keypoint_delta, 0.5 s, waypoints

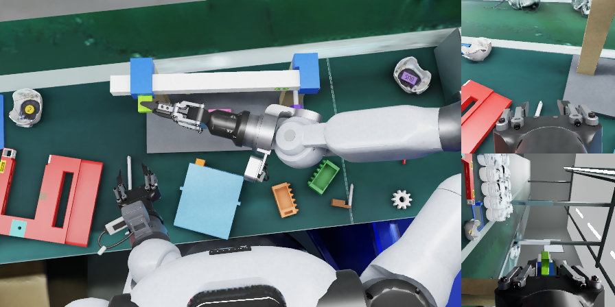R -155 970 254, -97 -1 24, 0 -100 -4, 26. L -224 1205 169, -29 64 71, 93 0 37, 49. Camera 1273, 0 99 17, 100 0 0

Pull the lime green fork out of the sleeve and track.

R495500502499496499499505500 L500500500504500502496500499
